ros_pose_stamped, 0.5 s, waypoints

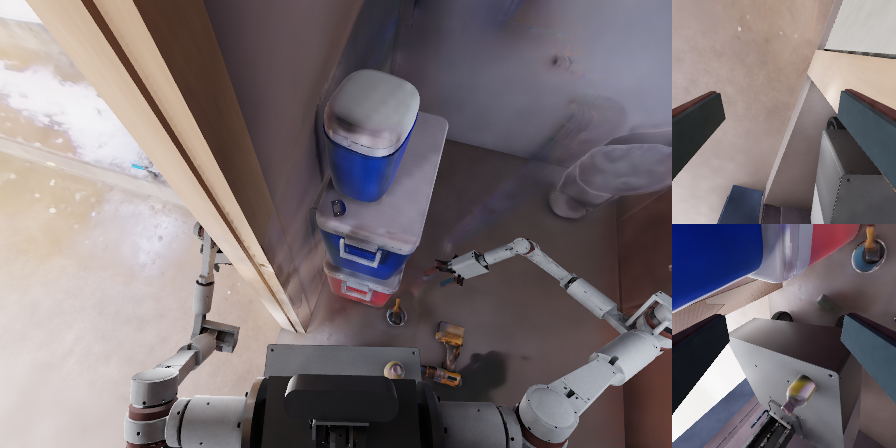R 431 -312 541, -9 66 -74, -24 -74 -63, 78. L 460 413 530, -3 2 -100, 1 -100 -2, 78. Camera 41 -2 1716, 46 3 -89, 2 -100 -2
right_pose: {position: {x: 0.4311, y: -0.3120, z: 0.5406}, orientation: {x: -0.929, y: 0.096, z: 0.086, w: 0.347}}
right_gripper: {position: 0.0782}
left_pose: {position: {x: 0.4603, y: 0.4128, z: 0.5303}, orientation: {x: -1.000, y: -0.008, z: 0.016, w: 0.008}}
left_gripper: {position: 0.0782}

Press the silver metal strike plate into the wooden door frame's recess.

right_pose: {position: {x: 0.3668, y: -0.2728, z: 0.7877}, orientation: {x: -0.859, y: -0.090, z: 0.077, w: 0.498}}
right_gripper: {position: 0.0776}
left_pose: {position: {x: 0.4602, y: 0.4127, z: 0.5303}, orientation: {x: -1.000, y: -0.007, z: 0.017, w: 0.009}}
